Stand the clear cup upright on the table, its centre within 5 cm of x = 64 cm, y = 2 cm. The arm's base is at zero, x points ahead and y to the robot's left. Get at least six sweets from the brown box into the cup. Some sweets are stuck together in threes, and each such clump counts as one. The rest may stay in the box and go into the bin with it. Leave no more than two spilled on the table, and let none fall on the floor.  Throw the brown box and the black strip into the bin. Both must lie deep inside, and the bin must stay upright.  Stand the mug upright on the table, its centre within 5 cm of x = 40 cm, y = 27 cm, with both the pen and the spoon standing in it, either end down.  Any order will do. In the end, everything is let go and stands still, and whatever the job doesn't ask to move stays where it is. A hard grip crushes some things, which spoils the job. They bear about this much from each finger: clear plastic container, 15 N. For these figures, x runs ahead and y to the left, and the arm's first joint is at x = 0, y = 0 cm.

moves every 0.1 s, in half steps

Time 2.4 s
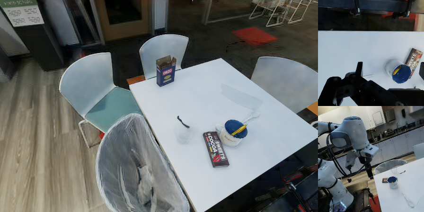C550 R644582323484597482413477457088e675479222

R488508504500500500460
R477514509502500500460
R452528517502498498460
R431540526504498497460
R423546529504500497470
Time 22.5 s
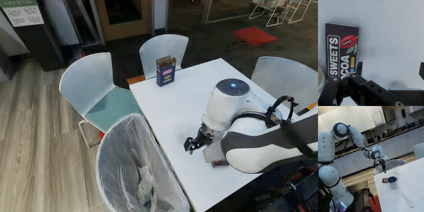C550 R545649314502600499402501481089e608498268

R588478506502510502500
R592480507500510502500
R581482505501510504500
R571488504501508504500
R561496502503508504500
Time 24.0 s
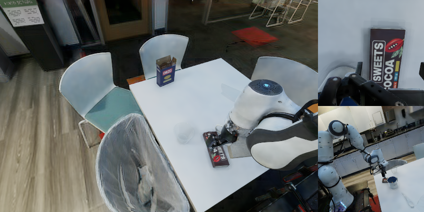C550 R567652317501600499400501491089e614494270

R510492501
R510492499
R510492499
R510492499
R508492499
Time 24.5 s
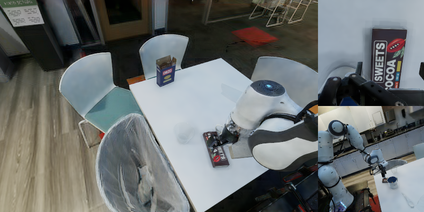C550 R568652317501600500400501491089e614494270

R504492499
R502494500
hold
hold
hold
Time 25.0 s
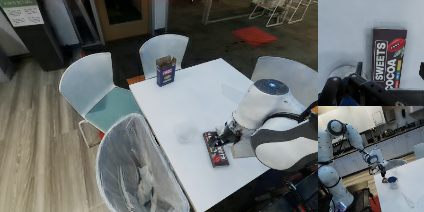C550 R568650317500600500400500491089e615493270

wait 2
R498514500500502500500
R496526501
R496546501
R494560501500504500500
R492566499
R488556502
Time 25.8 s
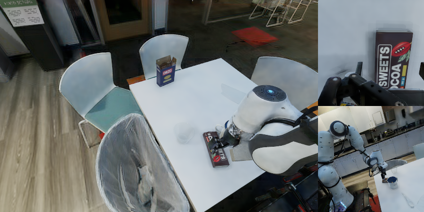C550 R569656316501600500400501493089e613496272

R484550504
R483542506
R483538506
R483536506
R485536506
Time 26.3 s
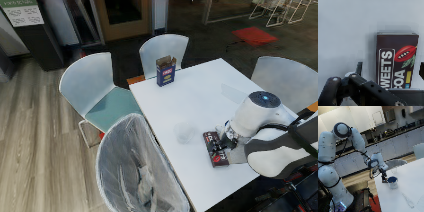C550 R569661316501600500400501494089e610500274

R484536504
R484538504
R484532504
R484526504
R484520504
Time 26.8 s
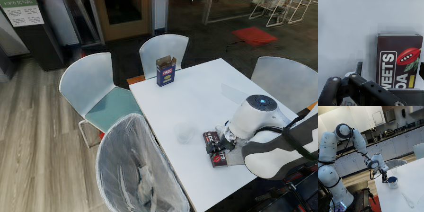C550 R569664316501600500400501494089e608502276

R484516504
R486514504
R490510503
R496506501
hold
